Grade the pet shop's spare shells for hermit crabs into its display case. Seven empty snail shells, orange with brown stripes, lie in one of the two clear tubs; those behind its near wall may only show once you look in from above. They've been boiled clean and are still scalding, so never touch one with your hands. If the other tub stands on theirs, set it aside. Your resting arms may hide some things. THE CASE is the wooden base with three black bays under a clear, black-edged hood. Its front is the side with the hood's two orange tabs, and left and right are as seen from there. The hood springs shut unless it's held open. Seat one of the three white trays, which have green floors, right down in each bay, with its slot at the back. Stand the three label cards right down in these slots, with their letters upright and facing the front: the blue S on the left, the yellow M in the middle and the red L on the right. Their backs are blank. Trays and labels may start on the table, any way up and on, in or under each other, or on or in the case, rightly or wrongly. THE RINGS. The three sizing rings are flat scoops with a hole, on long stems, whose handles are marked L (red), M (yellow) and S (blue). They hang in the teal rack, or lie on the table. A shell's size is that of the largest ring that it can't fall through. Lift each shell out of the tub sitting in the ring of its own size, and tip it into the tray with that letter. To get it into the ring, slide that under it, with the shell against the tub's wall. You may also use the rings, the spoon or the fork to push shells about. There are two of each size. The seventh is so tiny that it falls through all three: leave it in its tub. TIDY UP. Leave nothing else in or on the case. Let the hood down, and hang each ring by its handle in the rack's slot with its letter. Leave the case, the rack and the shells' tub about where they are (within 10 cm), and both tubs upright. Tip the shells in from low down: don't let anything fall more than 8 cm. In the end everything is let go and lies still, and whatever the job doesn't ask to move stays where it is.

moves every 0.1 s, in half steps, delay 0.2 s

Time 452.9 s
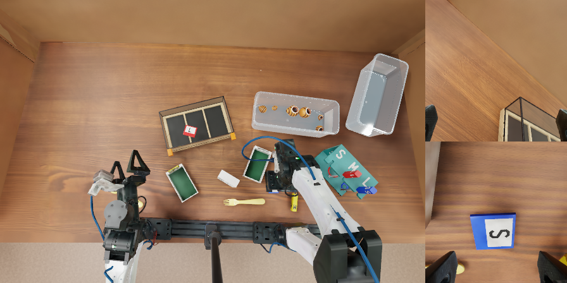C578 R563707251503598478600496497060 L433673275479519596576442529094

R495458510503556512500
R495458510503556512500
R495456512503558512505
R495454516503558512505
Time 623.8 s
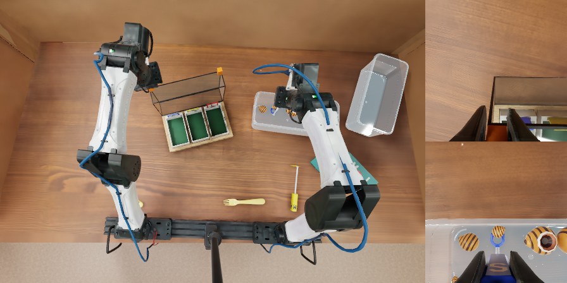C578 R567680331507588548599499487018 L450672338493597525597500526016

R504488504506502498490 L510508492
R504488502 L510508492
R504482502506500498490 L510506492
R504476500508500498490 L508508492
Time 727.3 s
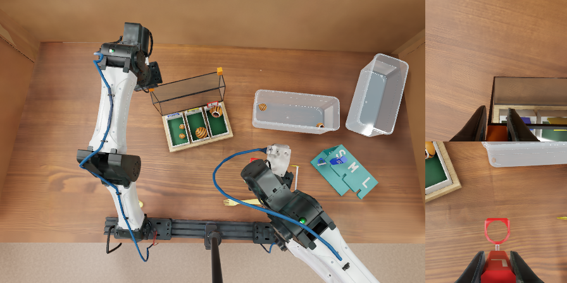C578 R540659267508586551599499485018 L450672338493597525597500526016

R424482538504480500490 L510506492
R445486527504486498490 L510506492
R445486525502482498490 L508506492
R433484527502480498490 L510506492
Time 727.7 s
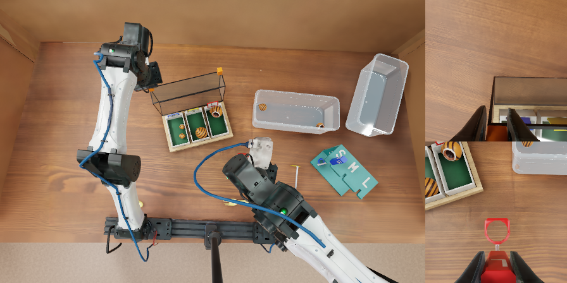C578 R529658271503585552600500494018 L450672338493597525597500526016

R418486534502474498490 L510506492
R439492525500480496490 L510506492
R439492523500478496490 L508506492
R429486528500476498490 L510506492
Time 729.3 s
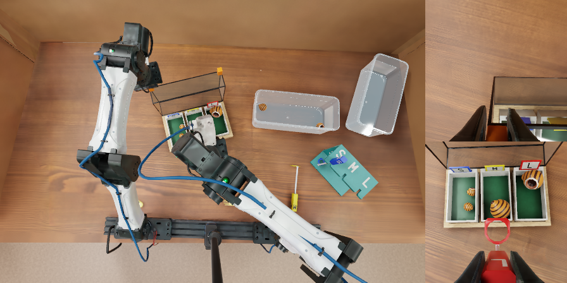C578 R496659285486583554597502524018 L450672338493597525597500526016

R502540504496496492490 L508506492
R504540504496498492490 L510506492
R504540504496498492490 L510506492
R504538504496498492490 L510506492
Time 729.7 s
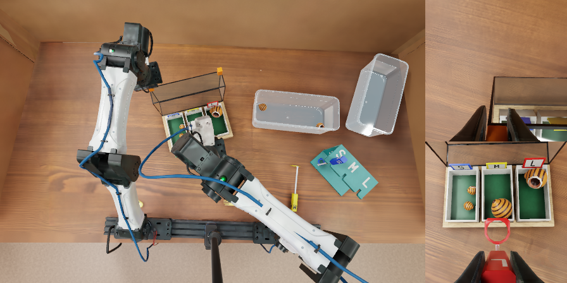C578 R496662285485583553597502524018 L450672338493597525597500526016

R506532504496498492490 L510506492
R506528504496498492490 L508506492
R506524504496498492490 L508506492
R506524504496498492490 L510506492
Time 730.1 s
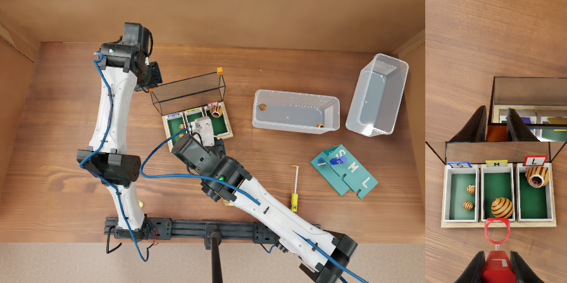C578 R495664285485583553597502524018 L450672338493597525597500526016

R506524504496498492490 L510506492
R506524504496498492490 L508506492
R504520502496498494490 L510506492
R504512500 L510506492
R504504502 L510506492
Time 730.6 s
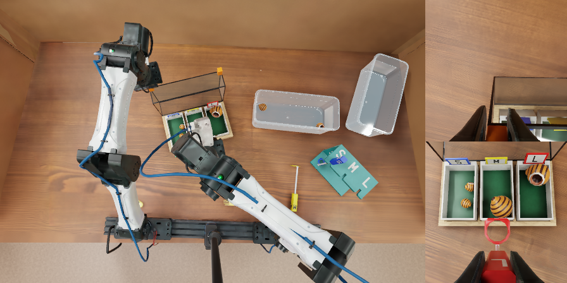C578 R495666285486584552597500525018 L450672338493597525597500526016

L510506492
L510506492
L508506492
L510506492
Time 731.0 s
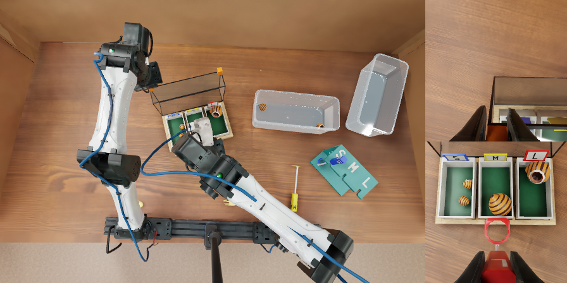C578 R496667285487585551597499526018 L450672338493597525597500526016

L510506492
R500502504 L510506492
R502506508 L510506492
R497498520 L508506492
R491490526502502502490 L508506492
R486486531 L510506492
R482474533504500506490 L510506492
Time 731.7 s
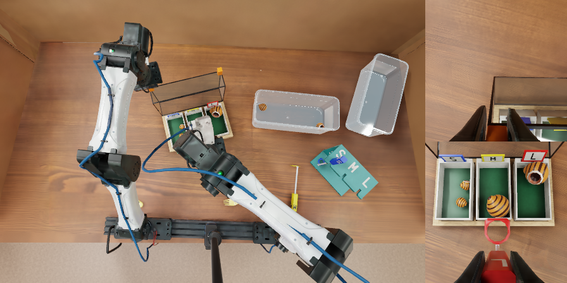C578 R497669287489586550597498525018 L450672338493597525597500526016

R482472533504500506490 L510506492
R482476533504498506490 L508506492
R482480531504498504490 L508508492
R484480531504498504490 L510506492
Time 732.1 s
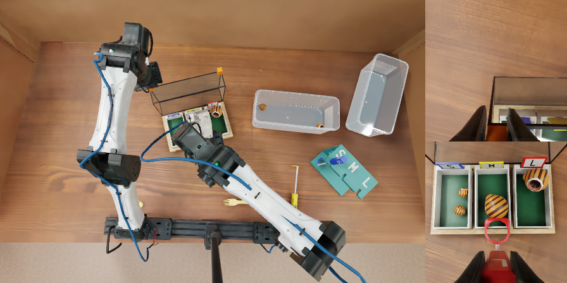C578 R495668291488585551597499524018 L450672338493597525597500526016

R482478531504498506490 L510506492
R482476531504498506490 L510506492
R482476531504500506490 L508506492
R482478531504500504490 L508506492
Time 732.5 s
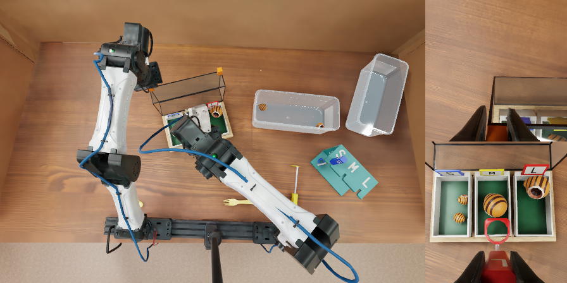C578 R494669295488586550597499525018 L450672338493597525597500526016

R483480529 L510506492
R485480527 L510506492
R489480523 L510506492
R493486516 L510506492
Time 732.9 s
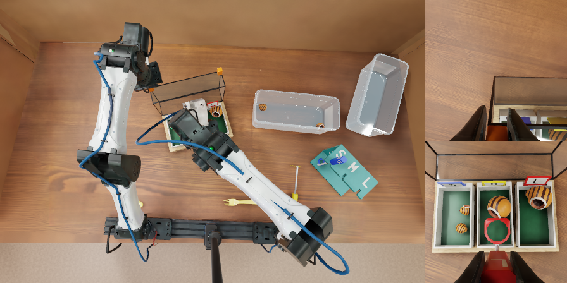C578 R492668299488585551597499524018 L450672338493597525597500526016

R495492512500498500490 L508506492
R495498510 L510506492
R495496510 L510508492
R494490506 L510506492
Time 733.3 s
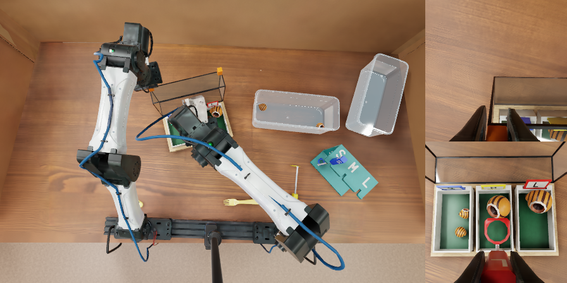C578 R492670301488586550597499525018 L450672338493597525597500526016

R494486506 L508506492
R494484506 L510506492
R494484506 L510506492
R494484506 L510506492
R494484504 L510506492
R496488504 L508508492
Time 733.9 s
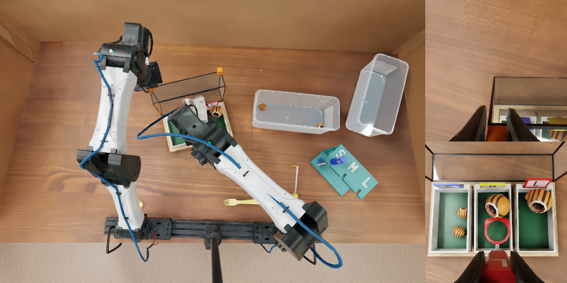C578 R492670302488586550597498525018 L450672338493597525597500526016

R498494502 L510506492
L510506492
L510508492
L508506492
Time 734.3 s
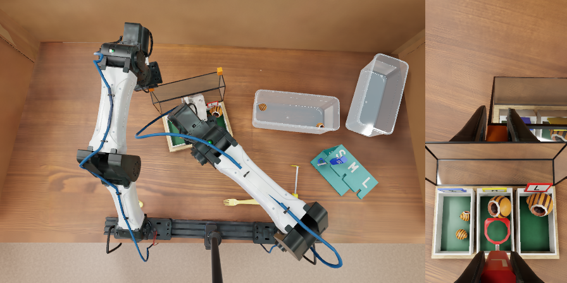C578 R491668302487585551597499525018 L450672338493597525597500526016

L510506492
L510506492
R500504500496500498490 L510506492
R500510500492500496490 L510506492
R500522500490500497490 L510506492
R502532498490500497490 L508506492
R504534496492500496490 L510506492
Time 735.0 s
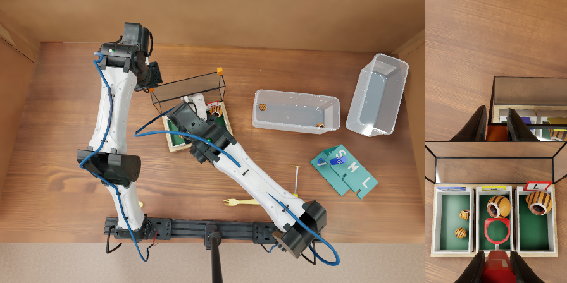C578 R491669302488586549597499525018 L450672338493597525597500526016

R504526496494500496490 L510506492
R504526496494500496490 L510506492
R504530498494500496490 L508506492
R504532498494500496490 L508506492
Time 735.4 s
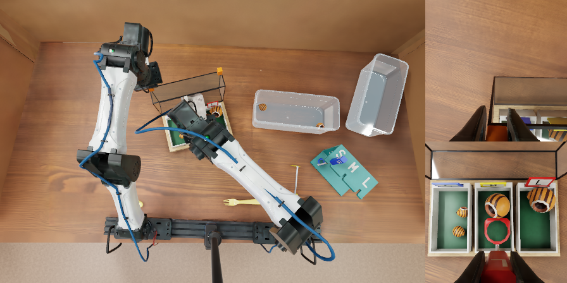C578 R491672303489588547597498525018 L450672338493597525597500526016

R498522502496500500490 L510508492
R494512506 L510506492
R494510504 L510506492
R494506504 L510506492
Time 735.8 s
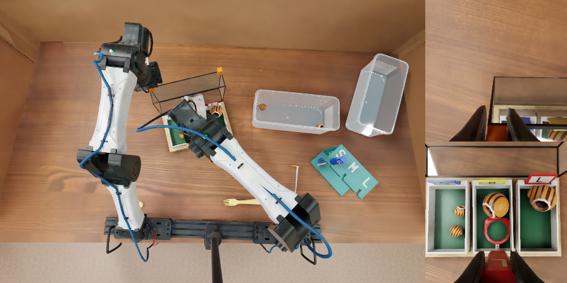C578 R492674303490589545597498525018 L450672338493597525597500526016

L510506492
L510506492
L508506492
L508506492
L510506492
L510506492
L508506492
L508508492
L510506492
L510506492
L510506492
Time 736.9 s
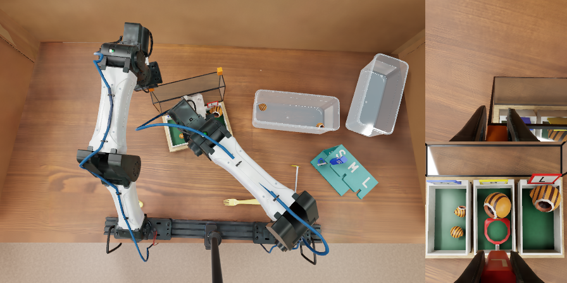C578 R491675304490589544597499525018 L450672338493597525597500526016

R496490506504500504490 L510506492
R493482512504500506490 L510506492
R493484518 L508506492
R493488522 L508506492
R497498522 L510506492
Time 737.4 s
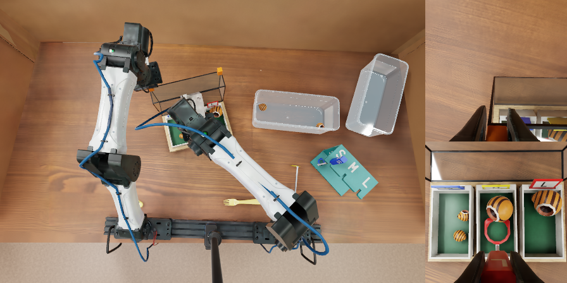C578 R489673306487588546597501525018 L450672338493597525597500526016

R497498526 L510506492
R499492528 L510506492
R500488530 L510506492
R500488530 L510506492
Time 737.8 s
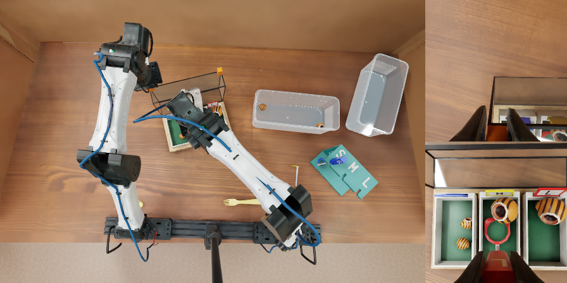C578 R488674309487589545597502525018 L450672338493597525597500526016

R499494526 L508506492
R499500522 L508508492
R499502522 L510506492
R501500518 L510506492
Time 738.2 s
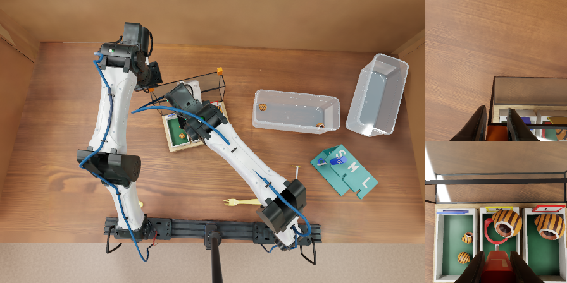C578 R487673314486587547597502525018 L450672338493597525597500526016

R501498516 L508506492
R503496512 L508506492
R502494508 L510506492
R500488496504500498490 L510506492
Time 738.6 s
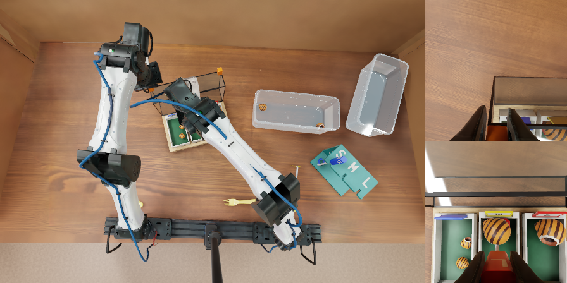C578 R486674317487588545597501525018 L450672338493597525597500526016

R497484486506498498490 L510506492
R501480480508498500490 L510506492
R505476478512498499490 L508506492
R509462472514500501490 L510506492
R510448469514500501490 L510506492
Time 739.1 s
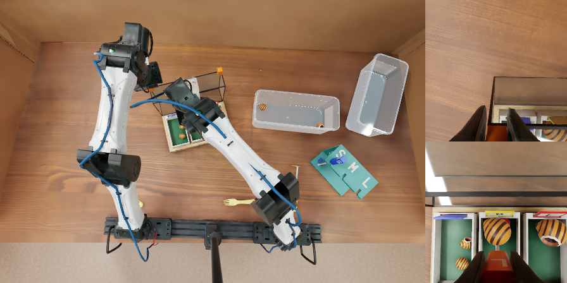C578 R486675316487588545597501526018 L450672338493597525597500526016

R510428469514500503490 L510506492
R507418472514500503490 L510508492
R508418470512500503490 L510508492
R510418465510500501490 L510506492
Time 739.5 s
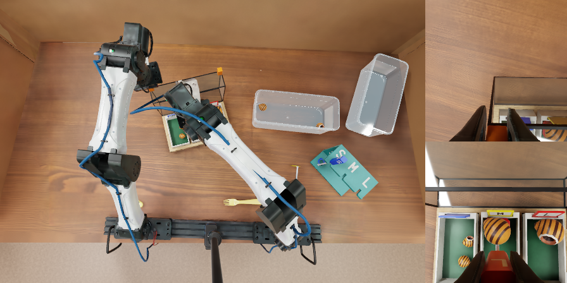C578 R486671314485586549596501526018 L450672338493597525597500526016

R513430473508502502490 L510506492
R513444483508504502490 L510506492
R515460487506504500490 L510506492
R517470487502504500490 L510506492
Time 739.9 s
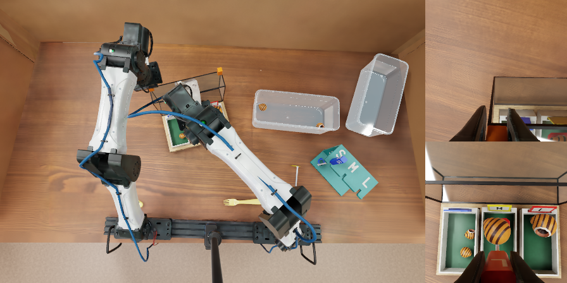C578 R487665312486586549596500527018 L450672338493597525597500526016

R515472489502506500490 L510506492
R512468491504504500490 L510506492
R510468494506504502490 L510506492
R510470494506504502490 L510506492
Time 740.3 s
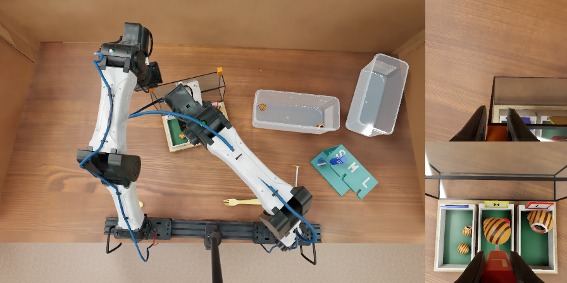C578 R488666311488587548596499527018 L450672338493597525597500526016

R510472494504504502490 L510506492
R510474494504504502490 L508506492
R510472494506504502490 L508506492
R508472494506504502490 L510506492
R508476494504504502490 L510506492
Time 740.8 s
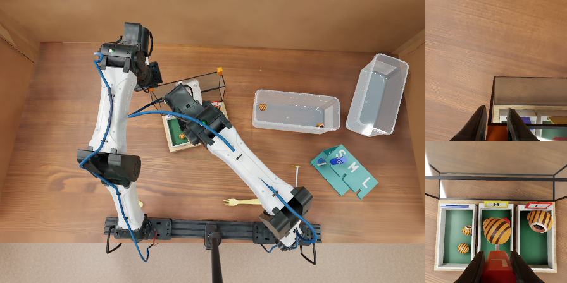C578 R489665311488587548596499527018 L450672338493597525597500526016

R506484494 L510506492
R500496496 L510506492
L510506492
L510506492
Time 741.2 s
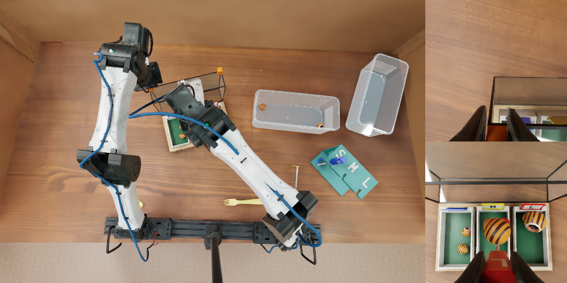C578 R490662310488585551597499524018 L450672338493597525597500526016

R498502498 L508506492
R498502498 L510506492
R496502498 L510506492
R496502498 L508506492
L510506492
L510506492
L508506492
L508506492
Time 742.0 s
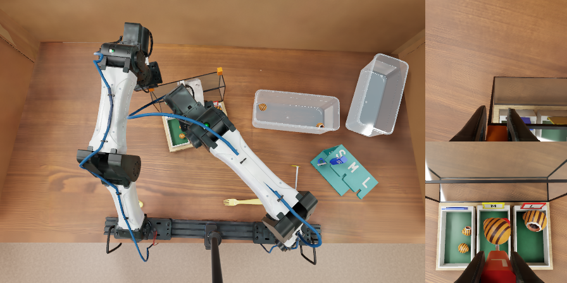C578 R490662310488585551597499525018 L450672338493597525597500526016

R505484486 L510506492
R509468472 L510506492
R522460465502514502490 L510506492
R532452466506528504490 L510506492
R547462474506544504490 L510506492
R553478479504552504490 L510506492
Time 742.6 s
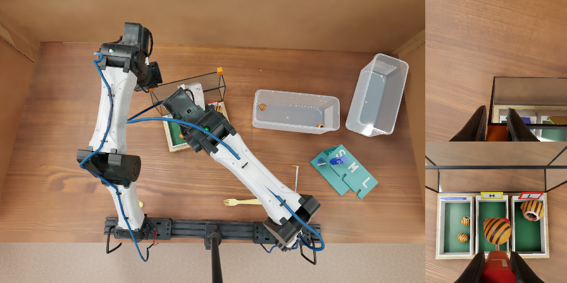C578 R491659305491587549597498523018 L450672338493597525597500526016

R555490483504558502490 L510506492
R557494483504560502490 L510506492
R555494483506560504490 L510506492
R553490487508558506490 L510506492
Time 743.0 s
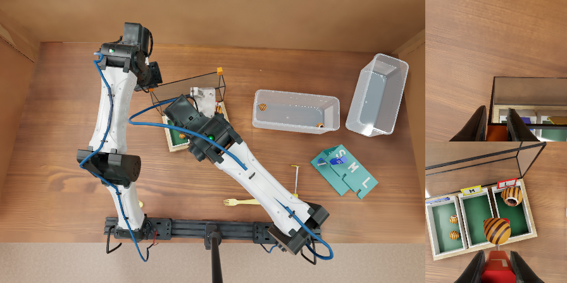C578 R499656300503587550600497500018 L450672338493597525597500526016

R546498498509552512490 L510506492
R539508510509548518490 L510506492
R531526522507540524490 L508506492
R528542535505536528490 L508506492
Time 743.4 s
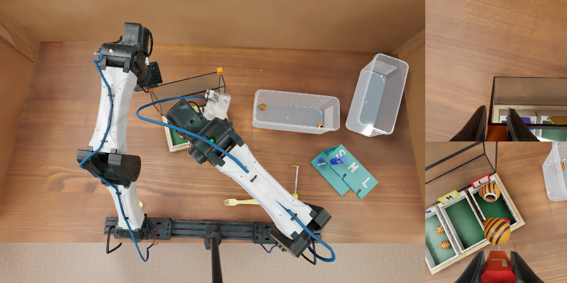C578 R505655298513586549597501474018 L450672338493597525597500526016

R529550529502532532490 L510506492
R529550519500528536490 L510506492
R528544503496524538490 L510506492
R530536494496524542490 L510506492
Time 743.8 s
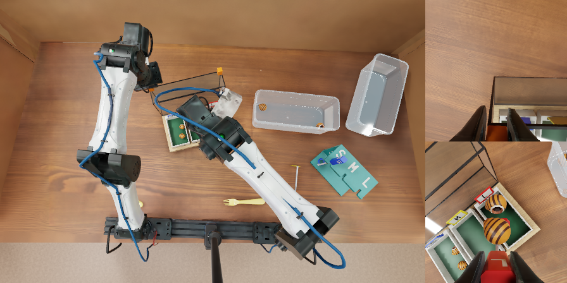C578 R508660304506584553588521457018 L450672338493597525597500526016

R529538488494524542490 L510506492
R529542486492524544490 L510506492
R533546484490524545490 L510506492
R535548484488524547490 L510506492
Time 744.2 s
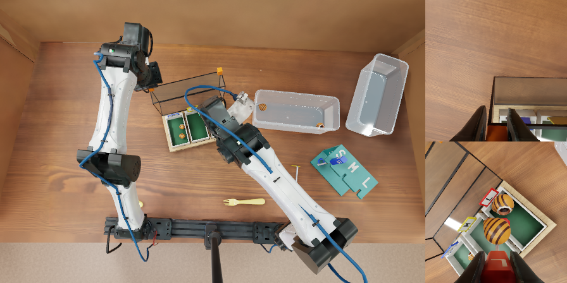C578 R511662305496583555577538448018 L450672338493597525597500526016

R537548482486522547490 L510506492
R537548480486520547490 L510506492
R535552478486518549490 L510506492
R533556478487516551490 L510506492
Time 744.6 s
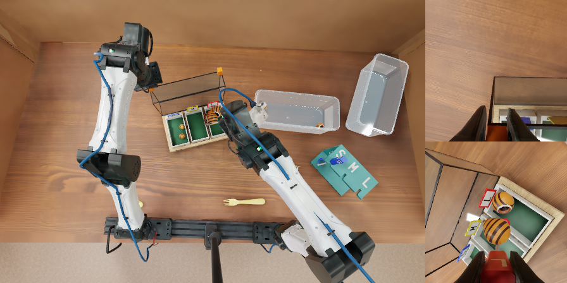C578 R518667304483581556558554439018 L450672338493597525597500526016

R533560476485512551490 L510506492
R533562474485510551490 L510506492
R529564475485506553490 L510506492
R525564473487502555490 L510506492
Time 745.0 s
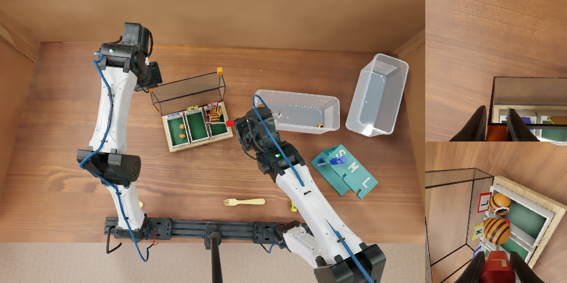C578 R526674303468575558534566433018 L450672338493597525597500526016

R521564471487498557490 L510506492
R516562467487496553490 L508506492
R506550468486494541490 L508506492
R500548468486492537490 L510506492
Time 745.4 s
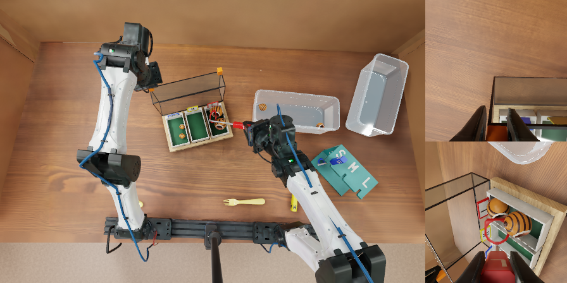C578 R531680303455566560514572432018 L450672338493597525597500526016

R501546474490494535490 L510506492
R505554474488494531490 L510506492
R502562470483494527490 L510506492
R500552470483494521490 L508506492
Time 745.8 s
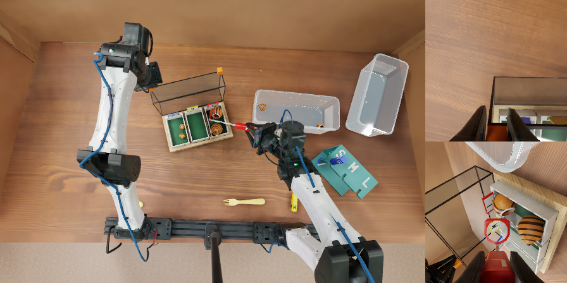C578 R533683302443555561500574433018 L450672338493597525597500526016

R501548472485494519490 L508506492
R503544476487496519490 L510506492
R505550476487496521490 L510506492
R505552472485496521490 L510506492
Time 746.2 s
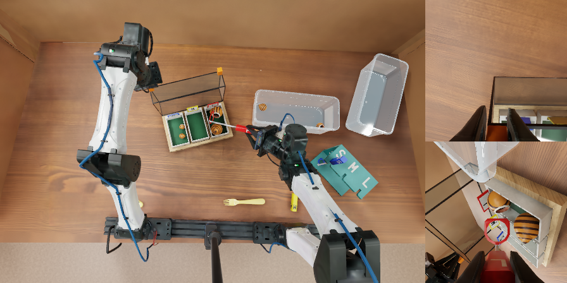C578 R534686302439551560495573432018 L450672338493597525597500526016

R503546472485496517490 L510506492
R499538472487496511490 L510506492
R499532476488496509490 L510506492
R499532478490496506490 L510506492
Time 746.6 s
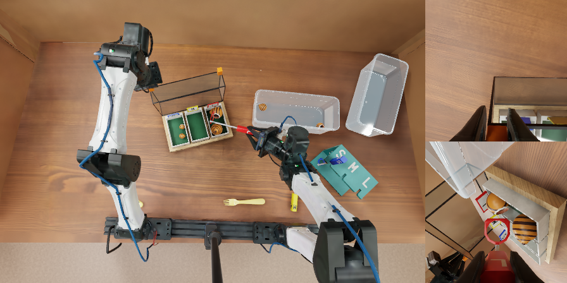C578 R535688301435548560490572431018 L450672338493597525597500526016

R501532478490496505490 L510508492
R501534476488496505490 L510506492
R501528480490496505490 L508506492
R499514488 L510506492
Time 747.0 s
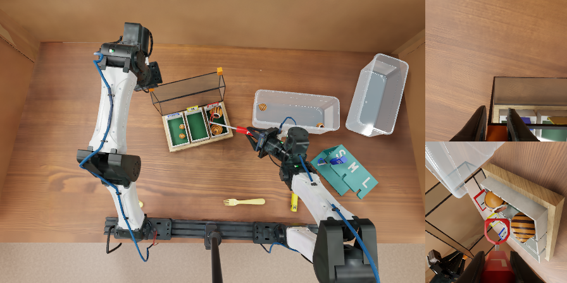C578 R535690300434547559489571430018 L450672338493597525597500526016

R500506494 L510506492
L510506492
L510506492
L510506492
